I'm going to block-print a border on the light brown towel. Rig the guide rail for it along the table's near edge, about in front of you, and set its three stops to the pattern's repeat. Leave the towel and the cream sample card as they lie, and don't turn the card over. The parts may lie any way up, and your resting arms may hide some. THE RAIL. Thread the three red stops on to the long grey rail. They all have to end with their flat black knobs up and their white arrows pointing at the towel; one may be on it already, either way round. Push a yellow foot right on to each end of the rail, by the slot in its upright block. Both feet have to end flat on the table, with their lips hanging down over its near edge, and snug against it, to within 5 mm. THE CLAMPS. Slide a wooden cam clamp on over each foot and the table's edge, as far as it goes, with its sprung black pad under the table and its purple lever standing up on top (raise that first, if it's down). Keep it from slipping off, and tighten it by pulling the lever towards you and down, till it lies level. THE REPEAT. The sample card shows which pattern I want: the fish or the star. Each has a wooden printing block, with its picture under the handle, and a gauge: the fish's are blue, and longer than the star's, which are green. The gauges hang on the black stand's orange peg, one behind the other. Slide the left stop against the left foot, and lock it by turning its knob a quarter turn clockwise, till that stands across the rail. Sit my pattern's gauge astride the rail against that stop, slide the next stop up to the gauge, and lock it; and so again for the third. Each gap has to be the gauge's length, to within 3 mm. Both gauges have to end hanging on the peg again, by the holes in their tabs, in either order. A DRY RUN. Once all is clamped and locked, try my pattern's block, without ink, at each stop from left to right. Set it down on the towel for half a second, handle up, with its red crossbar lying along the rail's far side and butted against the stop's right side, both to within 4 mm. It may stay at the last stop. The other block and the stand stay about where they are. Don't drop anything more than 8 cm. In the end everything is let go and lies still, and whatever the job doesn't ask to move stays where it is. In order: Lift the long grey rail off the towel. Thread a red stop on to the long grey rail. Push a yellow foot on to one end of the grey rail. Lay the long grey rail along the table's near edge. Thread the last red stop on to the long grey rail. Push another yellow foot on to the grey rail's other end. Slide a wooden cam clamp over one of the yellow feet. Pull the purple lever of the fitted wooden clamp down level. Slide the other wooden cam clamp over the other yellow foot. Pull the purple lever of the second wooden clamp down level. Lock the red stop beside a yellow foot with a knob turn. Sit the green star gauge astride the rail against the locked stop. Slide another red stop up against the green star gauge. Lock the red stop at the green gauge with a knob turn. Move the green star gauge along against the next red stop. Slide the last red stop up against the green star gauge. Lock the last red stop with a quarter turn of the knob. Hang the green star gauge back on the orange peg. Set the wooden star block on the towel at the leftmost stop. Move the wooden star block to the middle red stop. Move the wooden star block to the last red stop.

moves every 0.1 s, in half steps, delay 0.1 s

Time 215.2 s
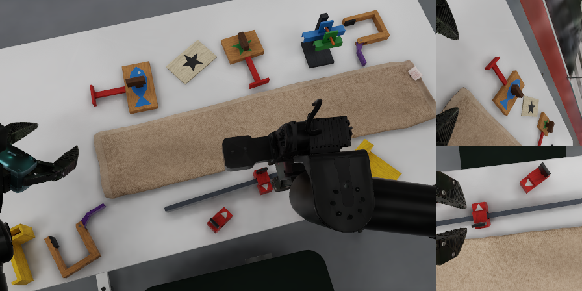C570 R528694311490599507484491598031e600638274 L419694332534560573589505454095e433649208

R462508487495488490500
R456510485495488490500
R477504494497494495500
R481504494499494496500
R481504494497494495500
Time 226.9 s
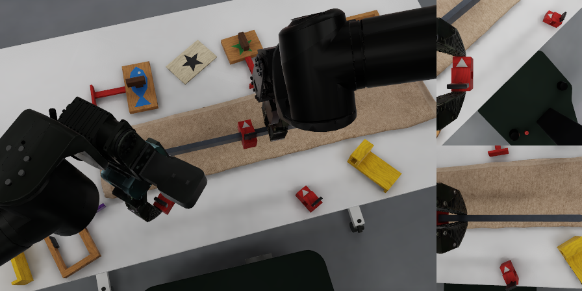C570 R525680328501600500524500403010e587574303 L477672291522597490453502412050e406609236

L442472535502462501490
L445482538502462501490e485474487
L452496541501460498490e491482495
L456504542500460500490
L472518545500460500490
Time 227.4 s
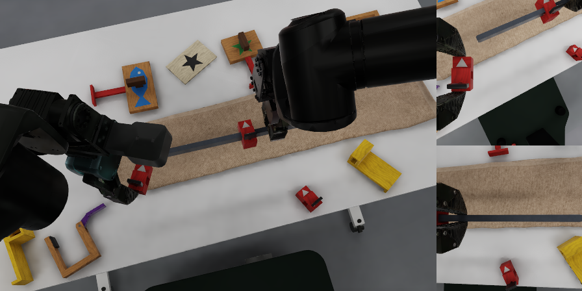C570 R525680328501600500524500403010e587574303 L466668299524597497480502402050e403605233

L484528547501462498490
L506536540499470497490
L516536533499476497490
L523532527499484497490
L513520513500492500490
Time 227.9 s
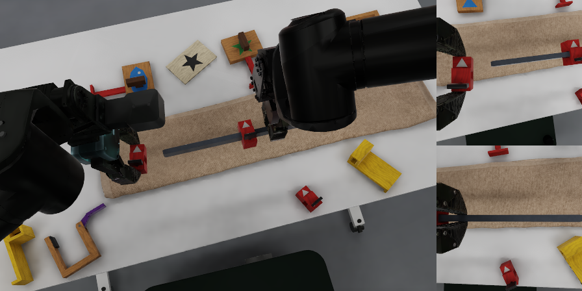C570 R525680328501600500524500403010e587574303 L463675310525597505512502401050e407610237

L509514511500492500490
L511516512501492498490
L513516513501492498490
L509512510498494499490
L509510510498496499490
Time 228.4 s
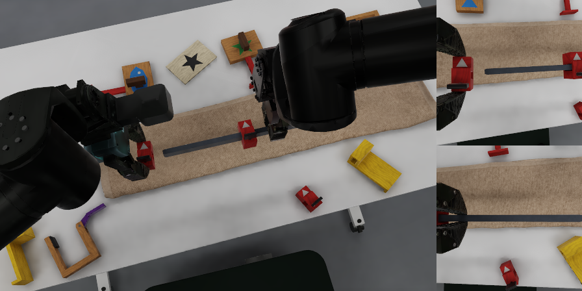C570 R525680328501600500524500403010e587574303 L466679313525597507519502402050e410613240

L508510509500496500490
L508510509500494500490
L508512507
L506508506500496500490
L503502503
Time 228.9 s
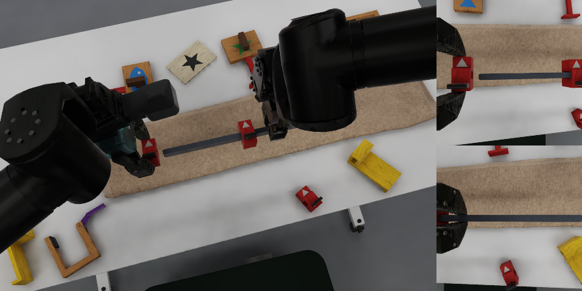C570 R525680328501600500524500403010e587574303 L467682315525597507523501403050e412615242

hold
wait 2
L504504499
L509510497499500497490
L508510496
L509506499
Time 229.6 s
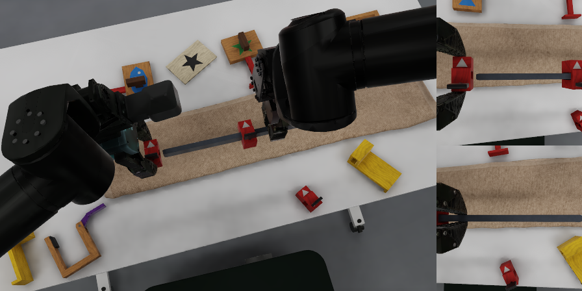C570 R525680328501600500524500403010e587574303 L468683314525597507524501403050e413615242

L512502502
L510502501
L510502501
L512502502
L512502502
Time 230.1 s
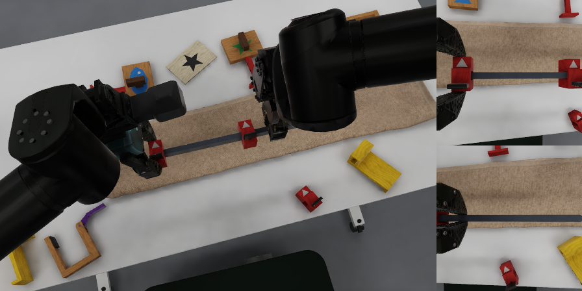C570 R525680328501600500523500403010e587574303 L470684315526596507524500403050e414616243

L514500503
L513500504
L511498504
L504498501
hold
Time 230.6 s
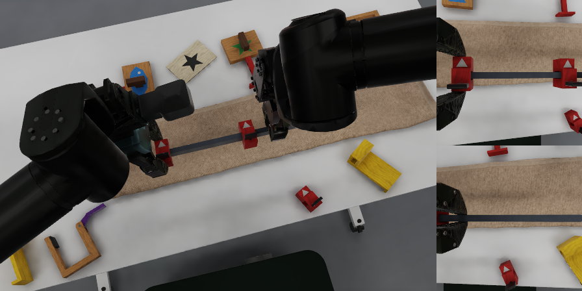C570 R526680328501600500523500403010e587574303 L473684315526596507524500403050e416617245

hold
hold
L521500505500498500507
L542500512
L558500515
L556500515
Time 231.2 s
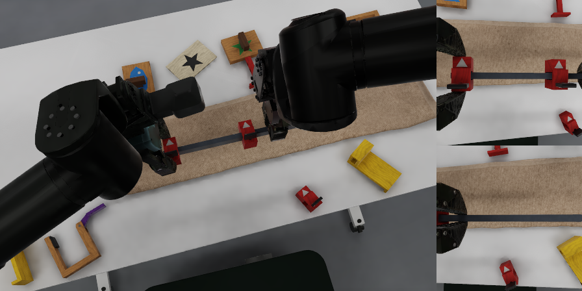C570 R525680328501600500523500403010e587574303 L478684317526596507525500403050e419618247

L533500509500502500516
L511498504500502500516
L499500502500500500513
L500500500500500500506
hold
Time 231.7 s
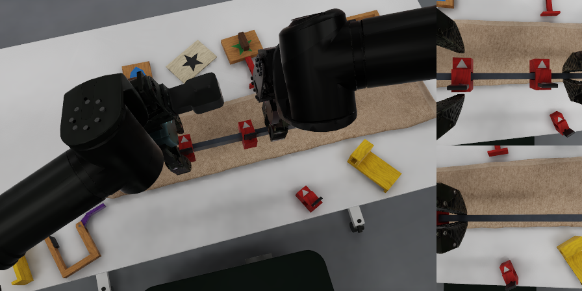C570 R525680328501600500523500403010e587574303 L484684318526596507524500403064e423618251

hold
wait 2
L492472497
L484442497
L482438503
L466454495501498503500
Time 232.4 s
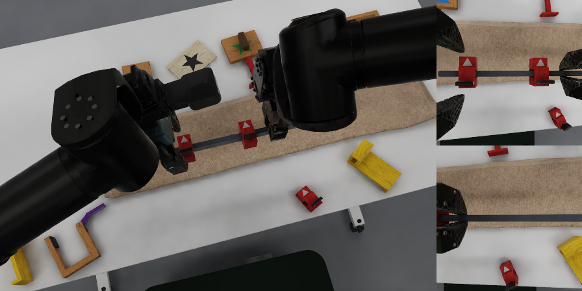C570 R525680328501600500523500403010e587574303 L482678317526596506524500403065e421615251

L449466483498496506500
L438486477497494509500
L437506475496494511500
L436516470496494511478
L436516470496494511478
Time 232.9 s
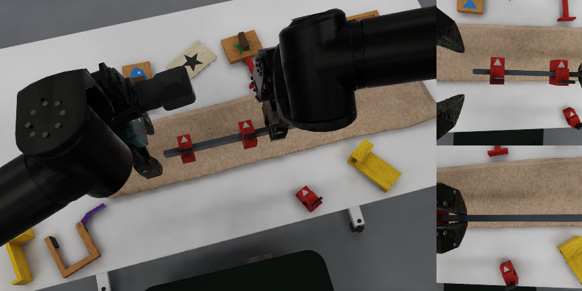C570 R525680328501600500523500403010e587574303 L470674312519598505528499404063e414610248

L438516471496494511482
L438516471496494511493
L436516470496494511500
L436516470496494511500
L436516470496494511500
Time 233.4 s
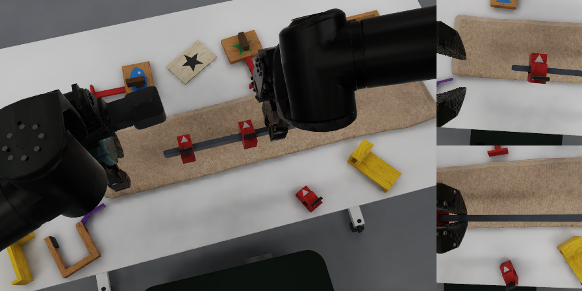C570 R525680328501600500523500403010e587574303 L454678305510600502533499405044e408607241

L438514471496496511500
L438514471496496511500
L438516471496494511500
L438516471496494511500
L438516471494494511500
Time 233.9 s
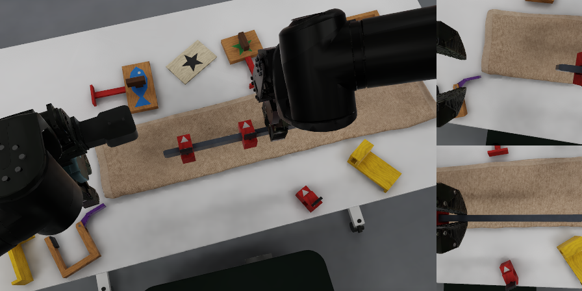C570 R525680328501600500523500403010e587574303 L439682298500600499537499407044e403605234

L436516470494494511500
L436516470496494513500
L436516470496494513500
L438516471496494511500
L436514470496494511500e489502469
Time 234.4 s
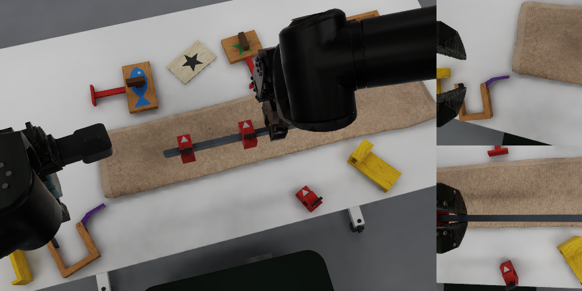C570 R525680328501600500523500403010e587574303 L424686291490599495542500409044e400603228

L436516470496494511500
L463512479496496505500
L466510482498498506500
L463510483497498508500
L461512478497496508500
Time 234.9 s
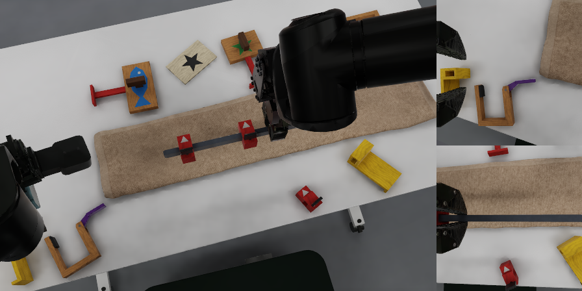C570 R525680328501600500523500403010e587574303 L412689286483598492545501411044e398602223

L477508488
L480506489499498504500
L480506489
L479506489497498503500
L482504492
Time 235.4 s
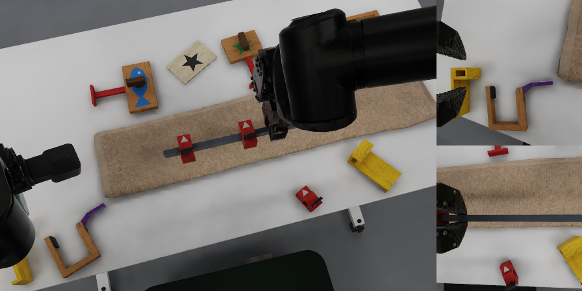C570 R525680328501600500523500403010e587574303 L406690283479597490546501411044e397602221

L485504493499498504500
L485502493
L485504493
L485504493499498502500
L491502495
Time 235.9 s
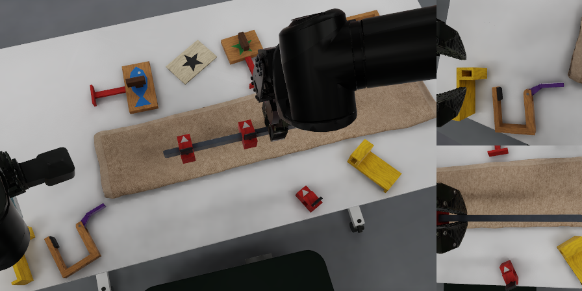C570 R525680328501600500523500403010e587574303 L403691281477597489547501412044e397602219

L494500498
hold
hold
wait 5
L494524494499500502500
L485548489
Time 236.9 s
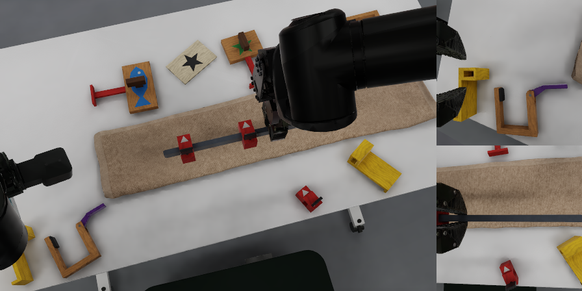C570 R525680328501600500523500403010e587574303 L402691281477597489548501412044e397602219

L486558485
L491552489497500501500
L497534495
L503518499
L502508501501502498460
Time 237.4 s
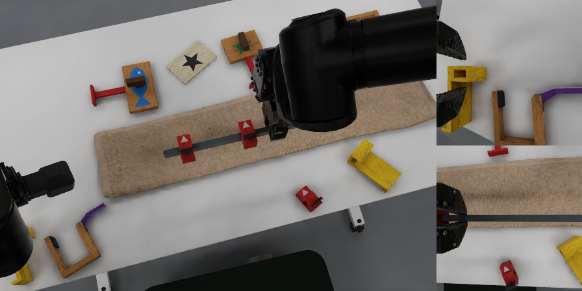C570 R525680328501600500523500403010e587574303 L398702278475596488548502412044e398606219

L502504501501502498460
L502500501500500500465
L502500501500500500477
L502500501500500500477
L502500501500500500477
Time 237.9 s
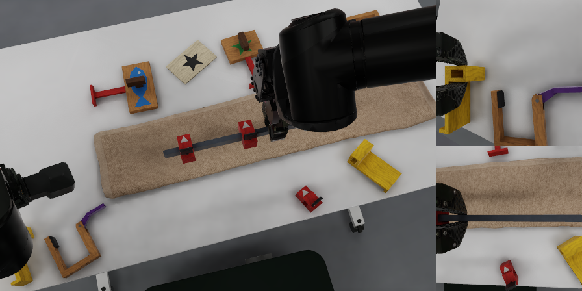C570 R525680328501600500523500403010e587574303 L398703278475596488547501412024e398605218

L509470505502500494490
L515442507503502491490
L510430514505502491490
L527454522510502482490
L547474530515504469490
L551482532514504465490
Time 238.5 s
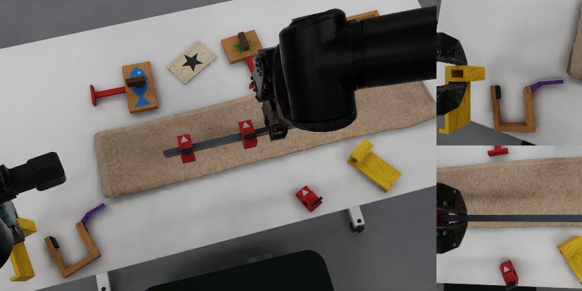C570 R525680328501600500523500403010e587574303 L404693281488599493545499411024e396601215

L549486531514502465490
L549488531514502465490
L547488529513504467490
L547488529513504467490
L547488529514502465490
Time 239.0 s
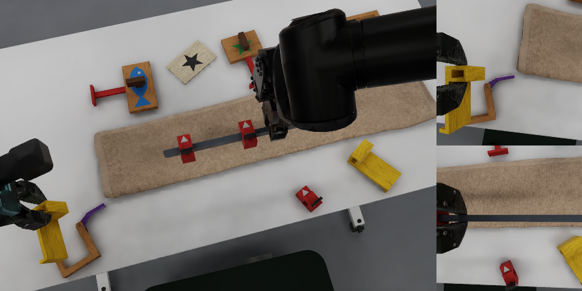C570 R525680328501600500523500403010e587574303 L417690288517598504541497409024e395598210

L545488528514502465490
L545490528513502467490
L548492527513504467490
L550492527512504464490
L552492528512504464490e510536508
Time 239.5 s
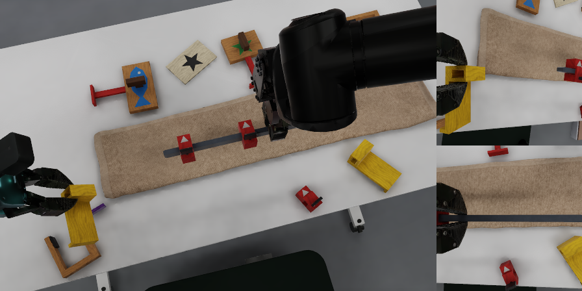C570 R525680328501600500523500403010e587574303 L432686297550585515535496407024e395600208

L551492530514504465490e514542509
L554492529513504462490
L552494526512504464490
L554492529512504464490
L556490529512504464490
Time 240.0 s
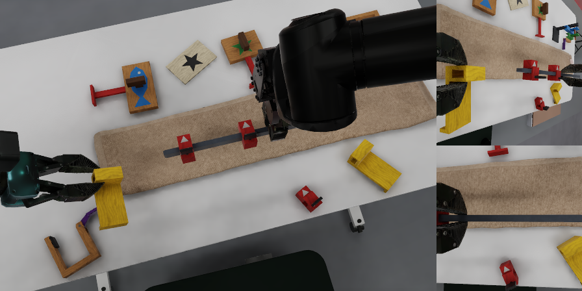C570 R525680328501600500523500403010e587574303 L446683304575562522530497405024e398610212

L550492527511502468490
L541494522510502472490
L532496517508502477490
L520498511504502487490
L516496510504502489490
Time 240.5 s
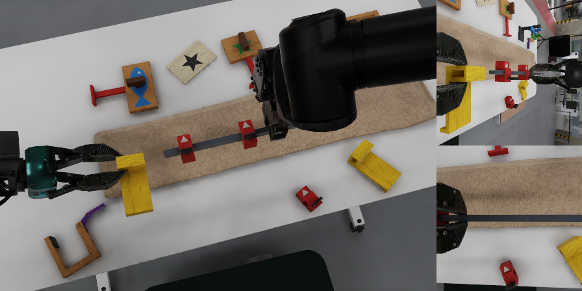C570 R525680328501600500523500403010e587574303 L456681309589540524526499404024e405620218

L515494511504500489490
L518498510504500489490
L516498508503502491490
L515498507503502491490
L514496509503500491490
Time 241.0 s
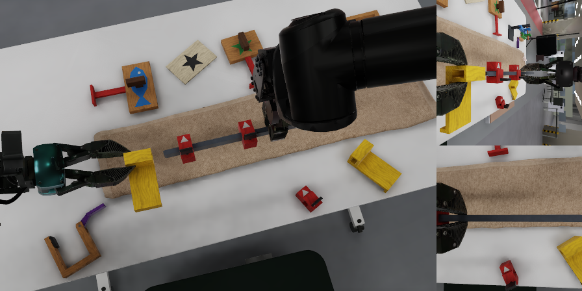C570 R525680328501600500523500403010e587574303 L460681312592531524525499403024e409625221

L512496508503500491490
L511496506503500492490
L505498504
hold
hold
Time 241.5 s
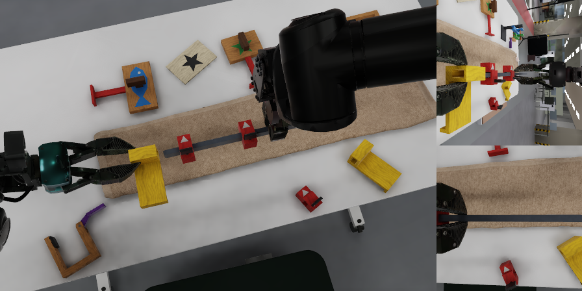C570 R525680328501600500523500403010e587574303 L462680313594526524525500403024e411628223

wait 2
L503506499
L503510497
L504514495
L504516495501498498490
L504514495
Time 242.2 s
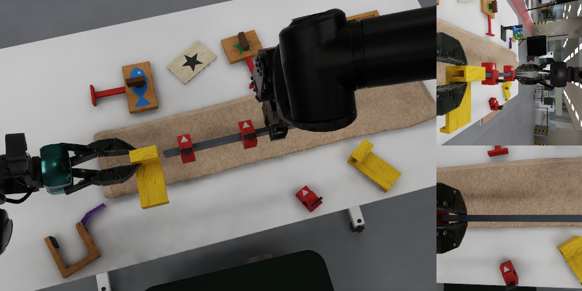C570 R525680328501600500523500403010e587574303 L463681313594525525525500403024e412628223

L501508496
hold
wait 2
L505500504
L511500506
L511500504
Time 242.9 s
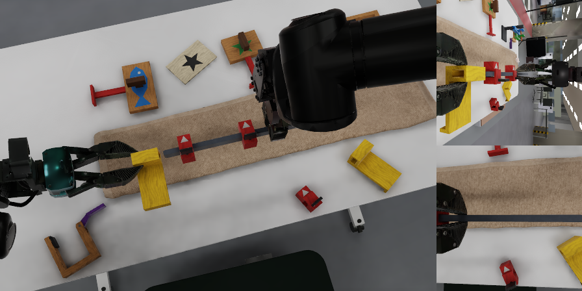C570 R525680328501600500523500403010e587574303 L463683312594524526526500404024e413629223

L514500503
L516502503
L515502501
L513502500
L514500503
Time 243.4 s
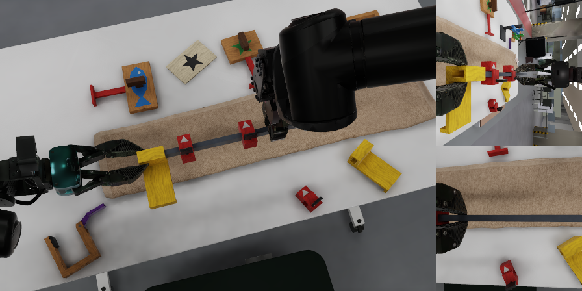C570 R525680328501600500523500403010e587574303 L466683313594524526526500404024e413630223

L514500503
L516500503
L516500503
L514500503
L514500503
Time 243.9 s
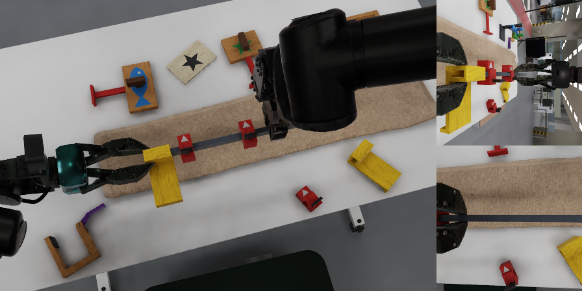C570 R525680328501600501523500403010e587574303 L469683314594524526526500404024e413630223

L514500503
L512500502
L514500503
L516500503
L516498503
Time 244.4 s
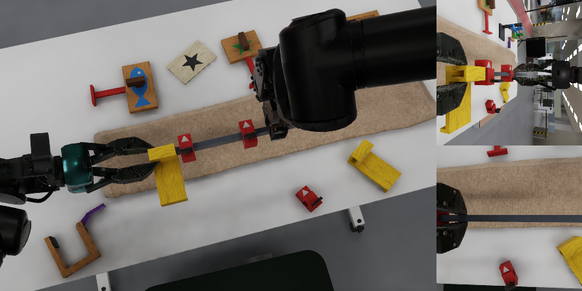C570 R526680328502600501523500403010e587574303 L471683315593524526527500404024e413630223

R496500499 L512498502
R494498498 L511496499
R494498498 L511496499
R494498498 L511496499
R494500498 L509496499
R494500498 L509496499
R494498498 L509496499
R494498498 L509496499
R492498497 L509496499503502499516
R494500498 L509496499503502499516
R494500498 L509498499500502500514
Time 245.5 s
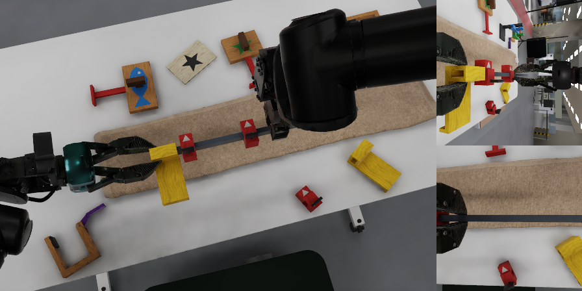C570 R526680328502600501523500403010e587574303 L472683315593524526527501404028e414630223

L500502500497500501507
hold
hold
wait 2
L473492493
L448484487
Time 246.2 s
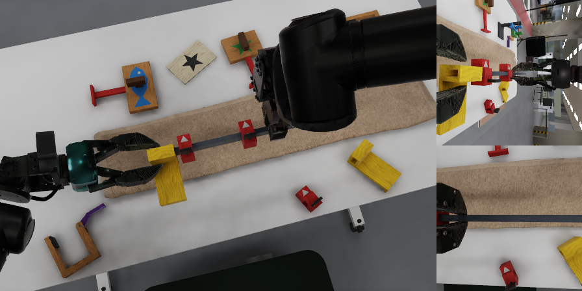C570 R525680328501600501524500403010e587574303 L473682314594524525526500403039e413629223

L451460490
L472438495
L489430496501502503500
L519446506501502511500
L548458514496500518500
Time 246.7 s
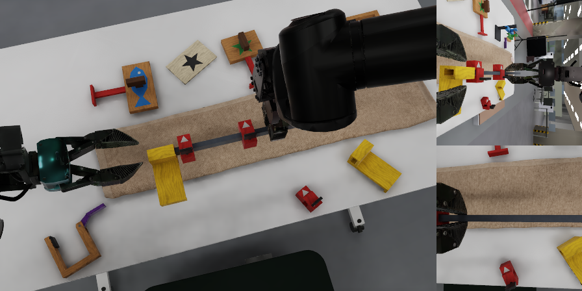C570 R525680328501600501524500403010e587574303 L465672312593525525526500403039e407623219

L548470508497504514500
L548480508499504516495
L557494513495500521495
L571488513494504523500
L571494515494504523500
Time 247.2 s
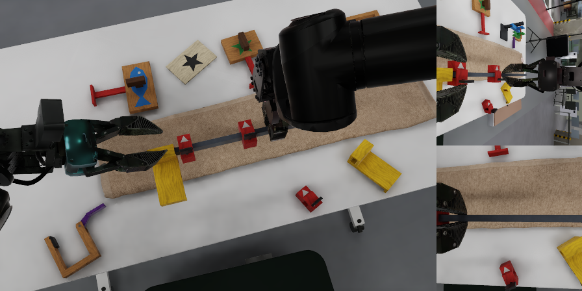C570 R525680328501600501524500403010e587574303 L478667316587543524527500404035e404617221

L573496516497504522500e520508542
L575500515497504522500e526512549
L547496511498502512500
L541500510499504510500
L537516510497500514500
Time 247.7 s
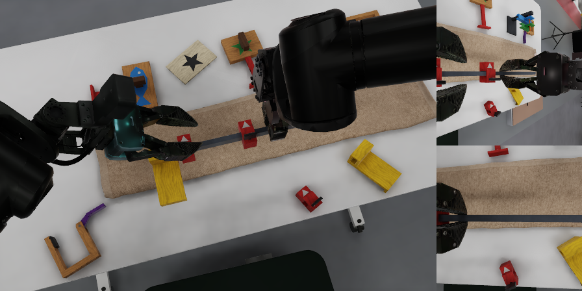C570 R525680328501600501524500403010e587574303 L492667320579557520525500403035e407617230

L547510510498502512500
L528504503499502508500
L520506504500502506500
L520512504498502506500
L522512503498502506500
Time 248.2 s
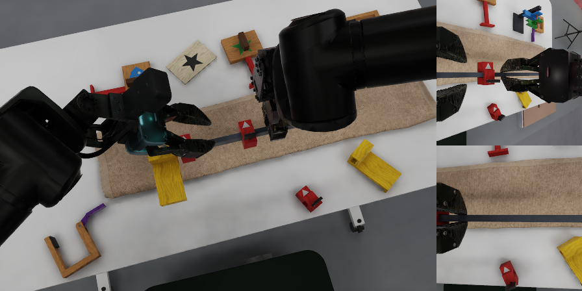C570 R525680328501600501524500403010e587574303 L498670322573565519525501403035e410618236

L516510503
L514508503499500504500
L514508503
L516506503499500504500
L514508503498500506500
